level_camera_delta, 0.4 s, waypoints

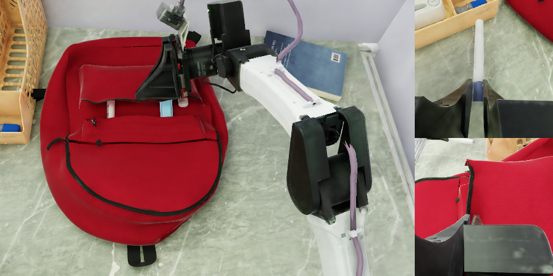R -50 625 463, -97 14 -20, -13 40 91, 4. L -374 681 275, 39 37 84, 91 -3 -41, 12. Camera 760, 10 86 51, 99 -12 0

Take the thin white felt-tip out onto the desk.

R500500500499500500496 L467524499505510498488
